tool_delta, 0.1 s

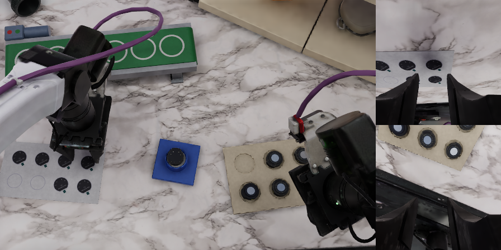R 219 736 144, -16 94 29, 87 0 49, 43. L -172 819 256, 0 100 1, 100 0 -9, 37. Camera 853, 1 94 35, 100 -1 0

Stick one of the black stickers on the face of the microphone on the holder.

R500500500500500500501 L500501513501499501499
